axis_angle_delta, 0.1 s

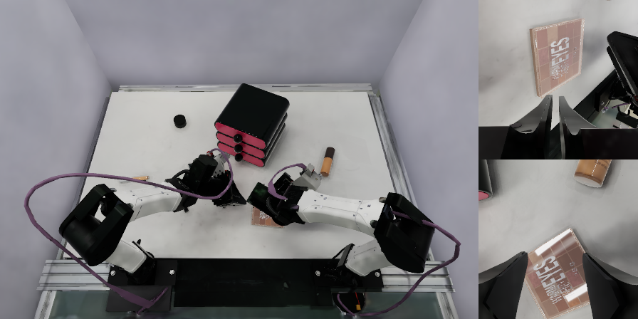R 223 -121 82, 70 -25 -67, -58 -75 -32, 56. L 211 10 79, 25 -73 -63, -8 -67 74, 9. Camera -163 1 959, 51 2 -86, 1 -100 -2

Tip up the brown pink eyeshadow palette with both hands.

right position: -0.2 -1.2 0.0; rotation: -0.80 -0.45 -0.39 2.9; gripper: 5.5
left position: -0.3 -0.3 -0.5; rotation: -0.47 0.83 -0.32 1.6; gripper: 0.9
